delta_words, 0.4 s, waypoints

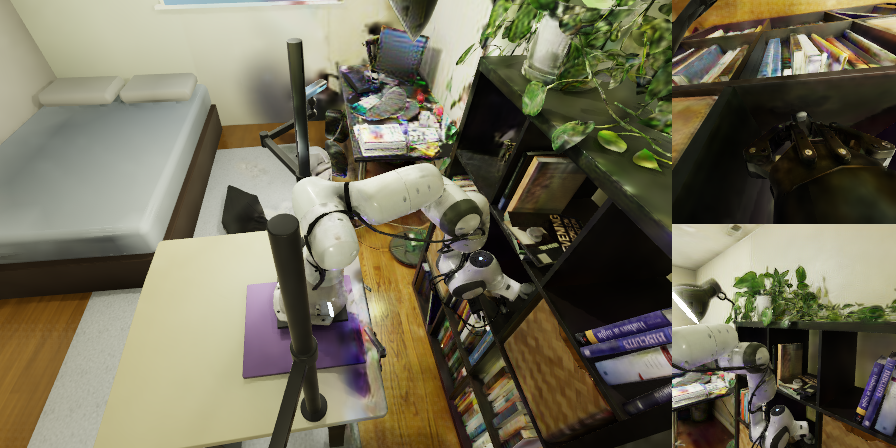R 637 1123 639, 51 86 -1, -1 2 100, 20. Camera 1156, 0 72 69, 100 0 0

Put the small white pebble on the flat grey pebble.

R left 109 up 171 near 15 tipaway 6 cw 5 tipleft 7 close 20
